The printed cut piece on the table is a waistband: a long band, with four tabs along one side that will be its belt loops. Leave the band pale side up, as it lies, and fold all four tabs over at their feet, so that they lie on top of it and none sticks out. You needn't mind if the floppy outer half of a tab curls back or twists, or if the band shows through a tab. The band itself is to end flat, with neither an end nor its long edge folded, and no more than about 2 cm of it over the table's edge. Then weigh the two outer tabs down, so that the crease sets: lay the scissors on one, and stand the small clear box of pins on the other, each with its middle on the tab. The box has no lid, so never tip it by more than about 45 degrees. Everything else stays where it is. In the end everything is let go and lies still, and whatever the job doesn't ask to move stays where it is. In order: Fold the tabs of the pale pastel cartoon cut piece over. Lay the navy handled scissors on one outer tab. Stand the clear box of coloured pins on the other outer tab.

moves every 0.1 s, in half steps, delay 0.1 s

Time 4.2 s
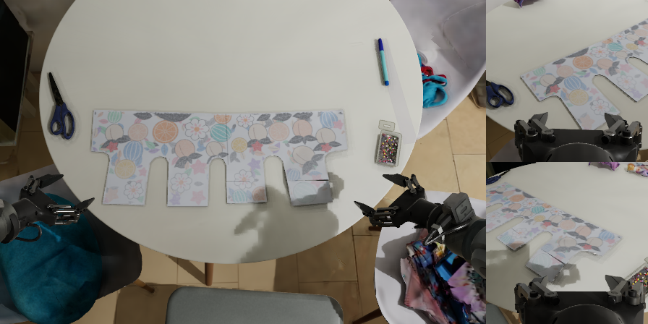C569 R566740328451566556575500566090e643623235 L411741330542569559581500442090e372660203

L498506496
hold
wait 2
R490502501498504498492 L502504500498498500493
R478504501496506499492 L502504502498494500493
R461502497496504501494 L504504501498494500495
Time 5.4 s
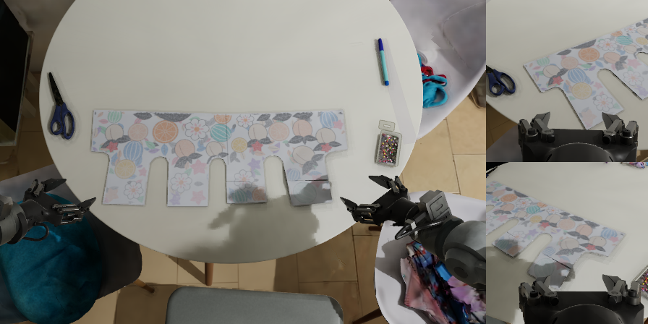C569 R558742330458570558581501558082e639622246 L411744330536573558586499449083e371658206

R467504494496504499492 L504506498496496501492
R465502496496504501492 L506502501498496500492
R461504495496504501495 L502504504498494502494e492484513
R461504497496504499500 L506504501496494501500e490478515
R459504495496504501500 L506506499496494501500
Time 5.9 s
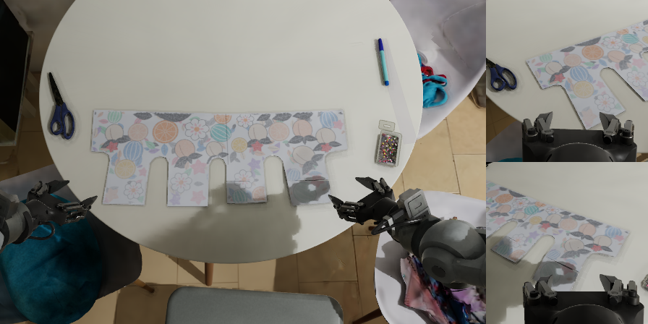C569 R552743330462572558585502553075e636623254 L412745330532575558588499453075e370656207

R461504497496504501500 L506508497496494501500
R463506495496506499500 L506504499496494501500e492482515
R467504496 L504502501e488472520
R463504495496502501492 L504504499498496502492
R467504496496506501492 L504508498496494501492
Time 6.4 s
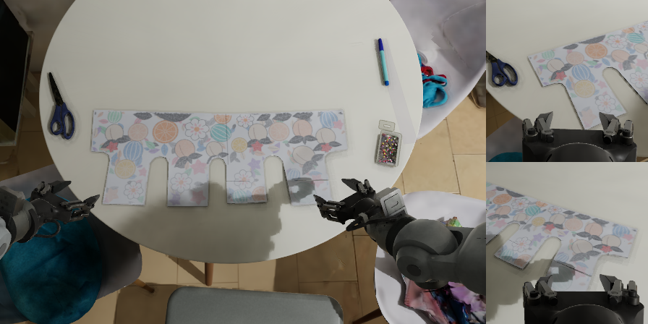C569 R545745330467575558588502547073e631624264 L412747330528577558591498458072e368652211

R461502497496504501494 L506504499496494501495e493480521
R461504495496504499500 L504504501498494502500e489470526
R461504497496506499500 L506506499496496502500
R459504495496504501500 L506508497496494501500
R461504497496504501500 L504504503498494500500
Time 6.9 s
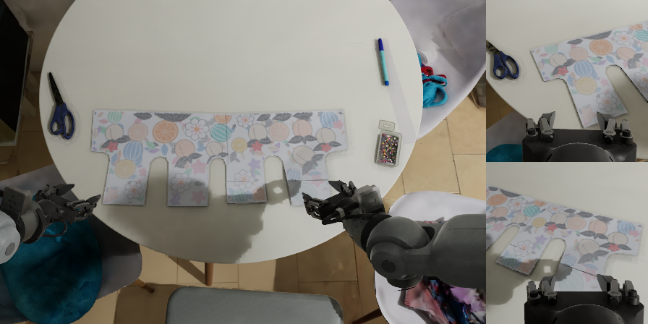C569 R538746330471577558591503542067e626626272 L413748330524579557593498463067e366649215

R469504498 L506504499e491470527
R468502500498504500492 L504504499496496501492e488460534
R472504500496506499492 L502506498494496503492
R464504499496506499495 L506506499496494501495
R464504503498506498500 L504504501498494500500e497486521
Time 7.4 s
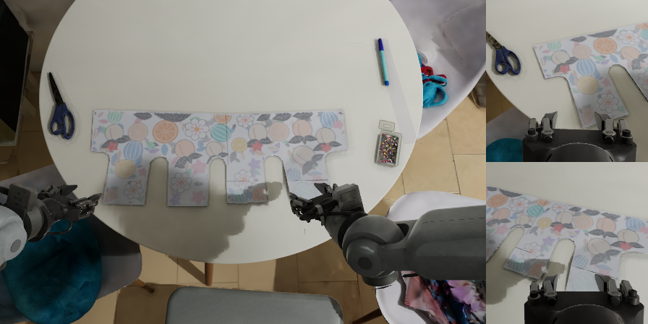C569 R531747330475579556593503536060e619629279 L413749331521580556595497468060e365645219

R462504501498504500500 L506504499496494501500e497482523
R464504501496504501500 L502504500496494502500
R466506500496506499500 L506504501498494502500
R472502502 L506504501
R469504498498504500492 L506502501498496500492e498494514
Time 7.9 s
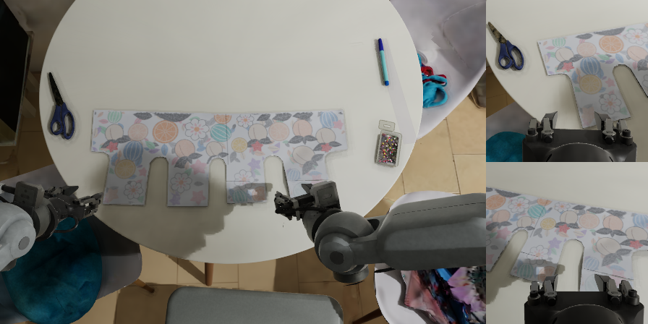C569 R524749331480581555595503531060e611633286 L414750331517582555596498473060e365646221

R472504500496508499492 L502504500496494501492e498494516
R464504501496506499494 L502502502496494501494
R462502503498504500500 L504506501496494501500
R464504501498506500500 L506504501498494500500
R466506500496506499500 L506504501498494500500e500500514
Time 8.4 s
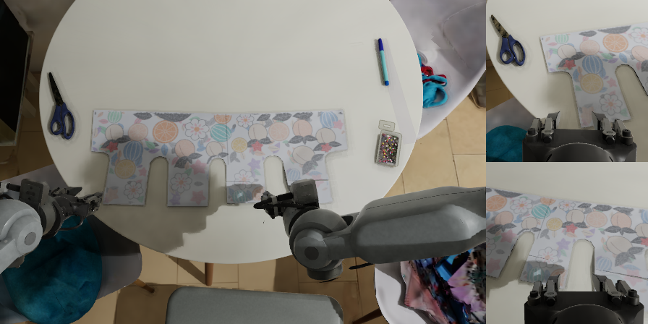C569 R517750331485583554597502523052e603636291 L414751331513583553598498479052e366648223

R464506501496506501500 L506504501496494501500e498496518
R470502504
R472504500498504498492 L504502501498496500492
R472504500496506499492 L504506499496494501492
R462502501496506501495 L506506501496494501495e502508512
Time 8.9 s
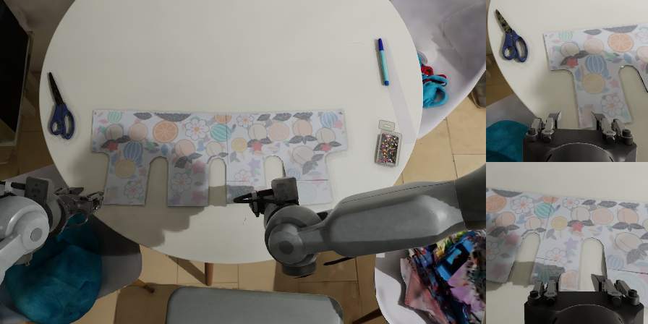C569 R511752331489585552598502518047e596639295 L415752331510585552599498484047e366650225

R466504502498508498500 L504504501496494502500e500500516
R464504503498506498500 L502502502498494502500
R464504501496504501500 L506504501498494500500
R468504502496506501500 L506506501496494501500
R474504501498506500500 L504502501e500500514
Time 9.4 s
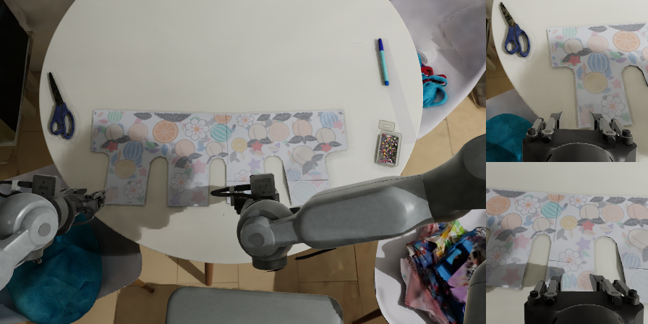C569 R503753331493586550599501512044e587643298 L416754331506587550599499490044e367653226

R474502499498504500492 L502502502498496500492e498490516
R476504499498504498492 L498502502498496502492
R476502501498504498494e480524503 L504504501498496500495
R478502501e486524500 L504504499
R480502501498504502500 L502502500498496500500e500494512
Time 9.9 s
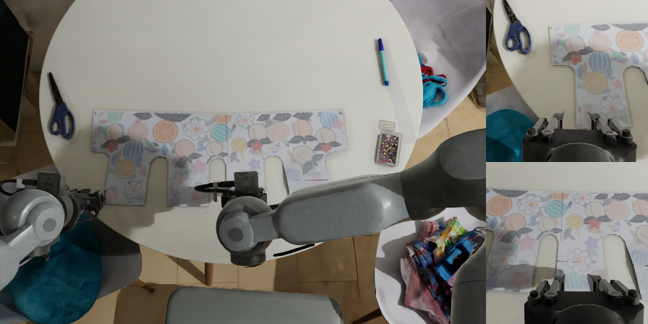C569 R498754332496587548600500507036e581646300 L416754332504587548600499493037e367654228

R484502502 L500502500e498492514
R484502500498504500500 L498500502498498502500
R486502500 L500502500
R486500502 L502502502500498500500
R488500500498502498500 Le499492510
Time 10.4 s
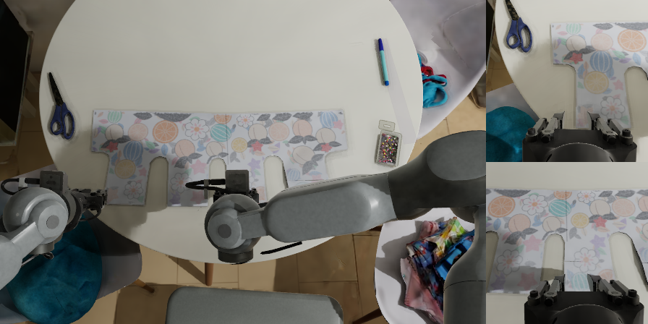C569 R494754332498588547600501504036e578649300 L416755332503588547600499496037e367654230

R490502499 L502502500498498500500e498490514
R486500502500502500500e490514499
R488502502e494514499 L500502500498496500500
R486502500498502500500
R488500502 L502504500
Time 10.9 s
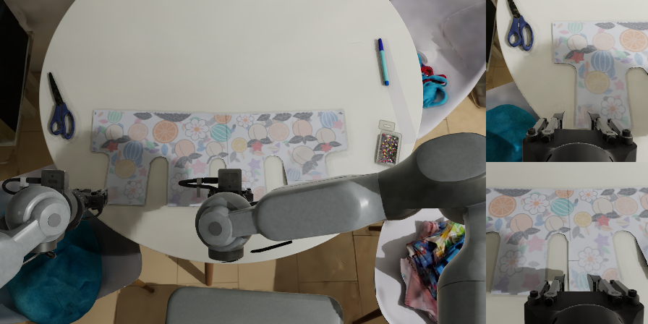C569 R492755332500589546600500502036e575651300 L417755332502589546600500498037e367653232

R488500502500502500500 L502502500498496500500
R490502499 L502502502e500494514
R488502500498502500500 Le498490514
R492500501
R496498501
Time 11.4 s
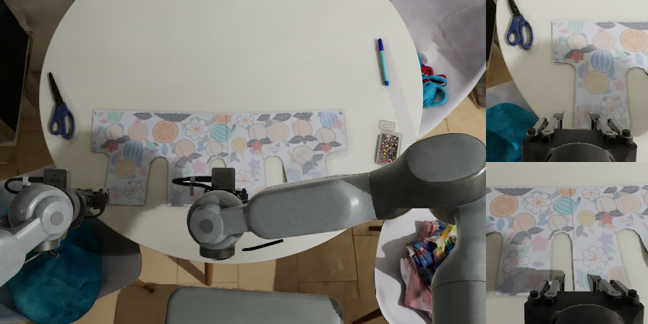C569 R490755332501589545600499500036e572652301 L417756332501589546600500499037e367653233

hold
hold
hold
hold
hold
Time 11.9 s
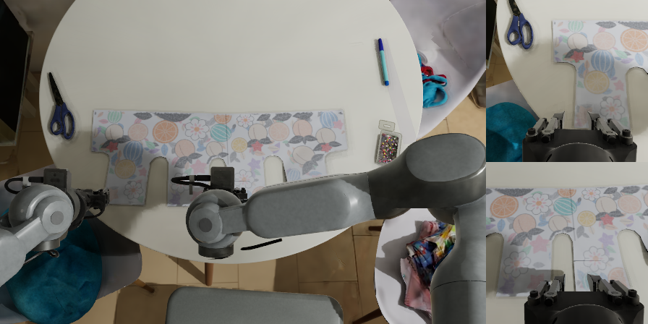C569 R490755332501589545600499500036e572652301 L417756332501589546600499499037e367653233

R498504500
R500508502
R501510504
R501510506
R501512506
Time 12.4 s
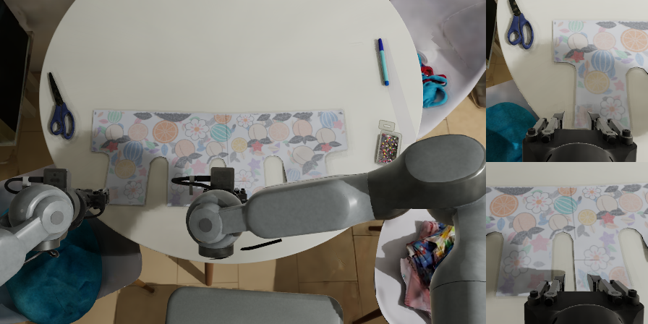C569 R490756332501589545600500499036e572653300 L417756332501589546600499499037e367653233

R501512504
R501512504
R501510504
R501510506
R501512506e503518494
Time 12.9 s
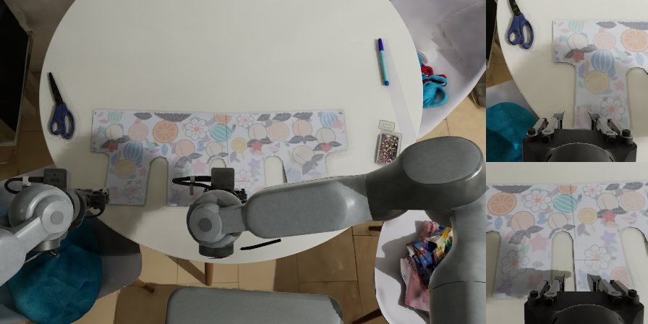C569 R490759333501589545600500499036e571654300 L417756332501589546600499499037e367653233

R501514506e503520494
R502512502
R503510506
R501510506502502502500
R501512506
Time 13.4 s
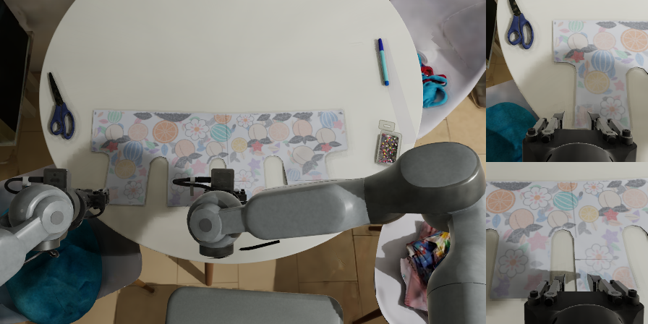C569 R489761333500589545600500499036e571657299 L417756332501589546600499499037e367653233

R502510504
R502508504
R502508504
R502508502e503516494
R502508502e503518494
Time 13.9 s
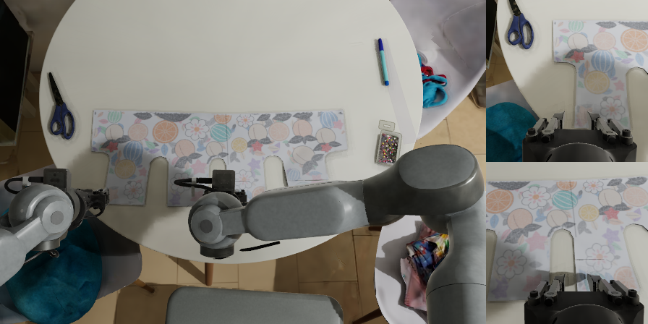C569 R489763334500589546600500499036e571658299 L417756332501589546600499499037e367653233

R502510502
R502508504
R500500500
R500500500
hold
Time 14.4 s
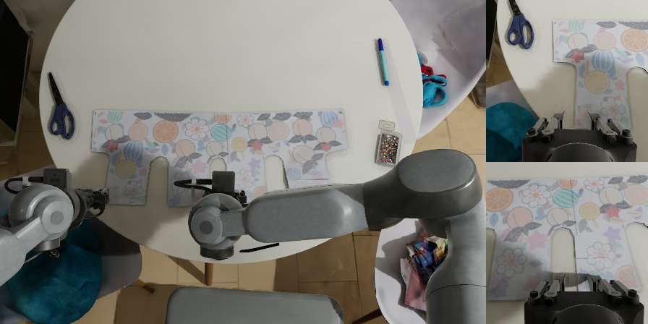C569 R489764334500589546600500499036e572660298 L417756332501589546600499499037e367653233

hold
R500500500500500500464
R500500500500500500464
R500500500500500500477
R500500500500500500491
R500500500500500500491
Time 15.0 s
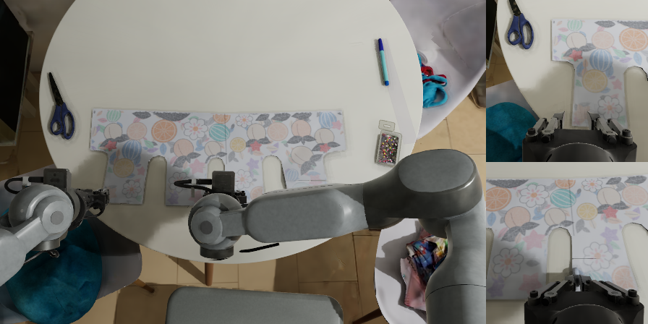C569 R489764334500589546600500499010e572660298 L417756332501589546600499499037e367653233

R500500500500500500491
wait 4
R499476504502498500491
R499450508504496499491
R501432526506496499491
R503430538506498501491
R505432556508498501491
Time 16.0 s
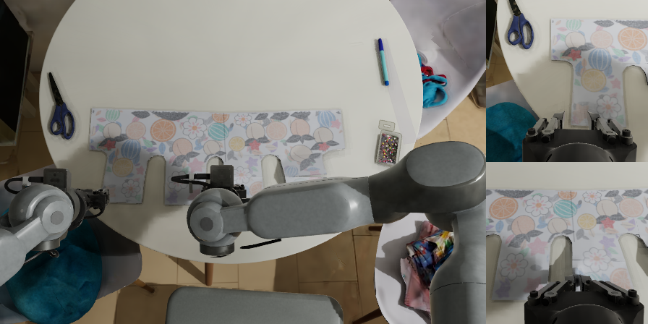C569 R489755336499588548600500502010e573655299 L417756332501589546600499499037e367653233

R507436566508496499491
R506452574506498501491
R506466580506500501491
R509482553
R507504552504500499492
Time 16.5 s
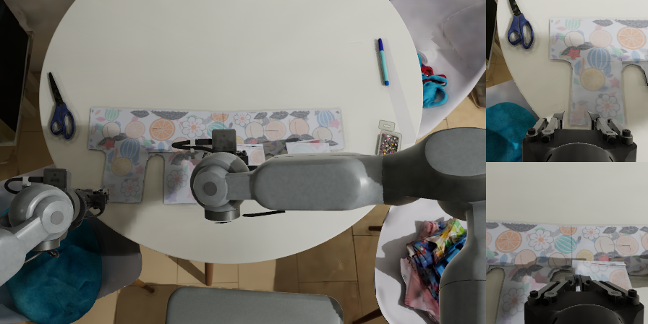C569 R490744351498585552600500504009e575648301 L417756332501589546600499499037e367653233

R504522558506496501492
R507518541
R507530523
R501536524502498500492
R507540523e495534493
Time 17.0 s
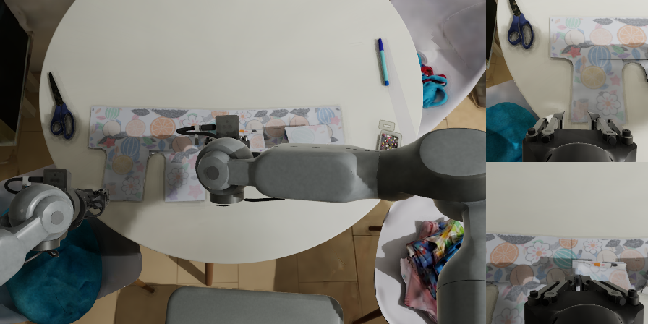C569 R490748361496584555600501506009e574650301 L417756332501589546600499499037e367653233

R506530515502500498492e497534492
R501526508
R499522506502500502492
R501518504
R504518501502498498492
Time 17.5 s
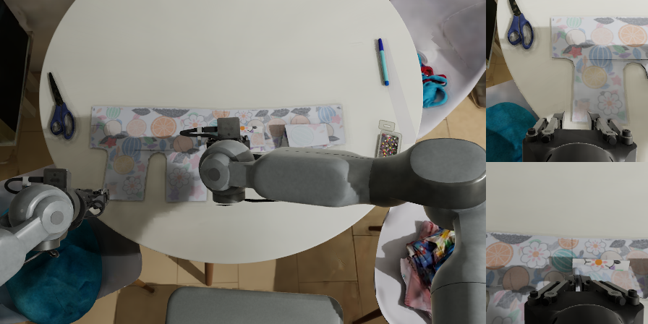C569 R490755364496583556600501507009e573655299 L417756332501589546600499499037e367653233

R504514503
R502514504e503526492
R502514504e505528489
R504514501
R506510503502500500492
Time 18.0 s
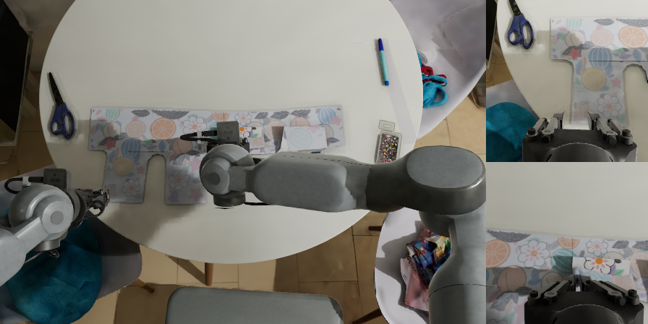C569 R490758365496582557600500508009e573659298 L417756332501589546600499499037e367653233

R502504504502500502517
R504504499500500500517
R504502499500500500513
hold
hold
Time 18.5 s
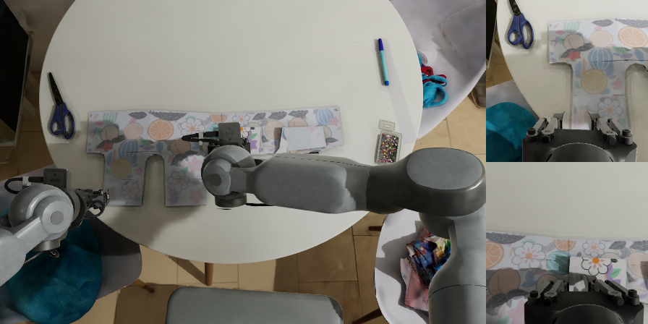C569 R490759365495582557600500508025e573660298 L417756332501589546600499499037e367653233

hold
hold
hold
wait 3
L500504500
L498508500500498500500
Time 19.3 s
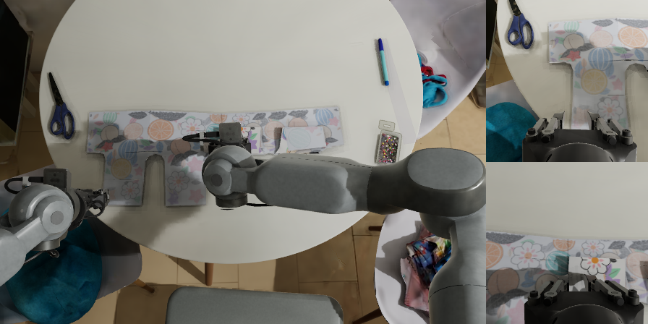C569 R490759365495582558600500508025e573660298 L417756332501589546600500499037e367653234

L500512500
L500512500
L500508498
L500508498500498500500
L502510500
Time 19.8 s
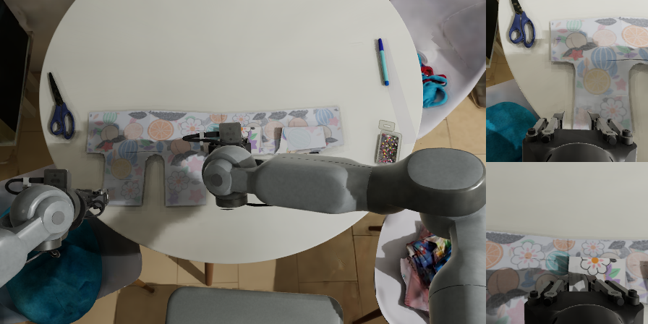C569 R490759365495582558600500508025e573660298 L416758333500589546600500501037e368654234

L502512498e502496512
L500512500498498500500e500494514
L498506500
L500506502
L500508500
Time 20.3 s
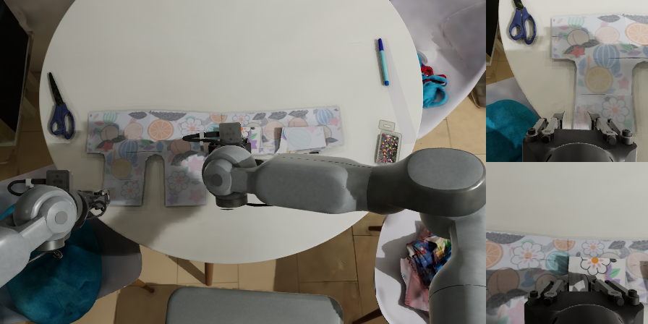C569 R490759365495582558600500508025e573660298 L416760332499589545600500502037e368654236

L502510502
L502510502500498500500
L502508500
L502508500
L500510500e499496508
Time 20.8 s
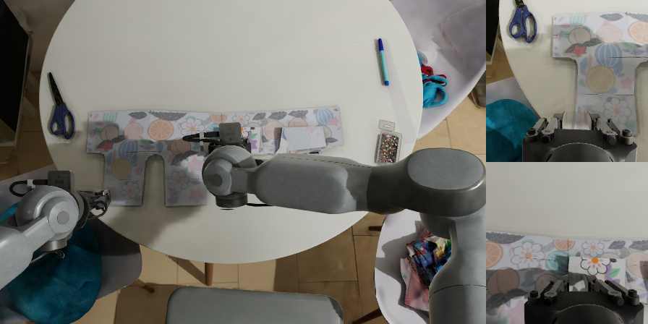C569 R490759365495582558600500508025e573660298 L416761333498589545600500503037e368655236

L502512498e499496510
L498508500500498500500
L500508500
L502506502
L502508500
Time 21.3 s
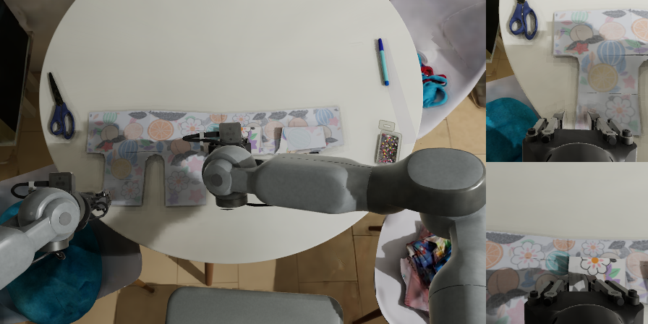C569 R490759365495582558600500508025e573660298 L415764333498589545600500504037e369655237

L502508500
L502508500
L504510498
L504510498
L500500500
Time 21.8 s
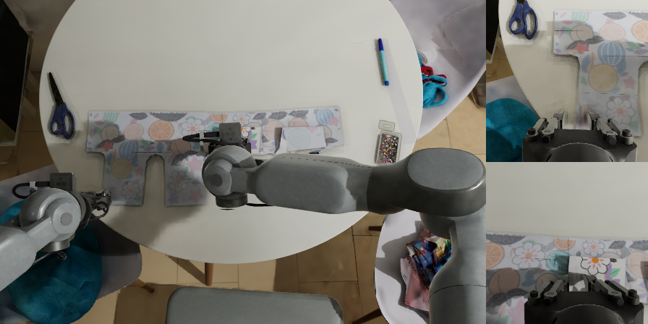C569 R490759365495582558600500508025e573660298 L415765334498589546600500505037e369656237

L500500500
hold
hold
hold
hold
L502502500500500500464
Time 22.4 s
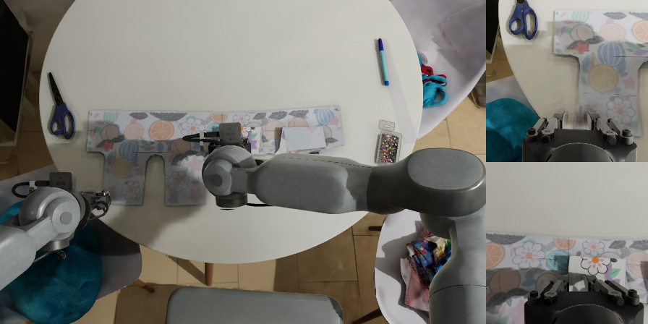C569 R490759365495582558600500508025e573660298 L415765334498589545600500504037e369656237

L502502500500500500464
L498500498500500500477
L498500498500500502492
L498500498500500502492
L500502498500500500492
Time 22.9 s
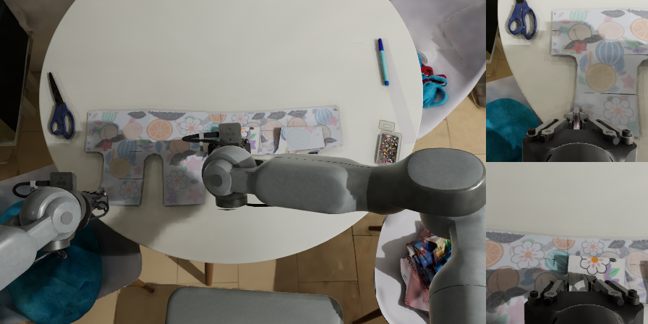C569 R490759365495582557600500508025e573660298 L415765334498589545600500504009e369656238

L500500500
hold
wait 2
R496494501500500500508
R492486501500500500508
R492476501500500500515
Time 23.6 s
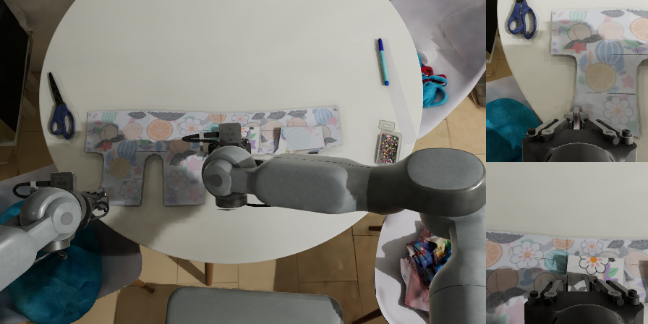C569 R491759365496582557600500508032e573660298 L415765334498589545600500504009e369656238

R492466501500500500511
R494464499500500502507
R496464501e516498498
R500466500e518500496
R500468498
